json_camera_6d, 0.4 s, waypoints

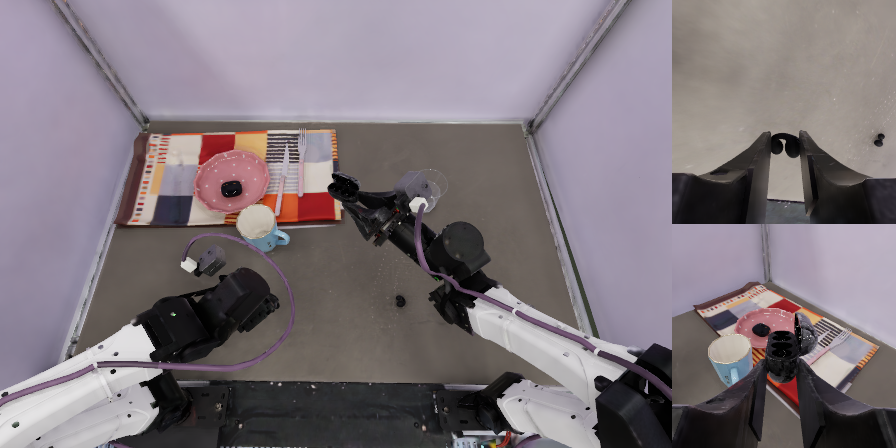R 31 -42 617, -74 -65 18, 66 -67 34, 25. L -139 156 705, 11 -13 99, 75 -64 -17, 25. Camera 801, 0 -45 -89
{"right": {"position": [0.031, -0.042, 0.617], "rotation": [0.103, -0.369, -0.924, 0.662, -0.667, 0.341], "gripper": 0.025}, "left": {"position": [-0.139, 0.156, 0.705], "rotation": [-0.651, -0.758, -0.026, 0.751, -0.639, -0.169], "gripper": 0.025}}

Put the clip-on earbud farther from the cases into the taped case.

{"right": {"position": [0.031, -0.041, 0.617], "rotation": [0.102, -0.370, -0.923, 0.654, -0.674, 0.343], "gripper": 0.009}, "left": {"position": [-0.125, 0.101, 0.668], "rotation": [-0.556, -0.756, -0.346, 0.816, -0.417, -0.401], "gripper": 0.010}}
